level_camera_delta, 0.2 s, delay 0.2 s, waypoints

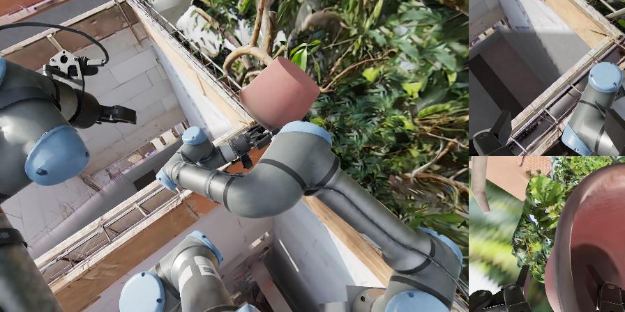R 53 714 565, 91 -16 37, -28 43 86, 55. L -351 423 398, 1 86 51, 100 3 -8, 87. Camera 861, -11 84 53, 99 13 0

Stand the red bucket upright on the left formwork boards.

R514499504500499500459
